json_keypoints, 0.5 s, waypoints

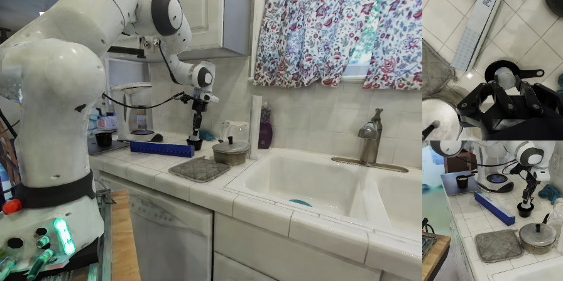R 510 -480 89, 4 18 -98, 96 -26 -1, 41. Camera -483 -111 306, 88 -41 -24, -42 -91 2
{"arm": {"points": [505.1, -501.8, 206.6, 480.4, -472.3, 88.8, 539.7, -488.4, 88.4]}}

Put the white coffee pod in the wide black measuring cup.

{"arm": {"points": [503.2, -500.2, 160.9, 498.2, -476.1, 43.0, 518.6, -481.7, 42.9]}}
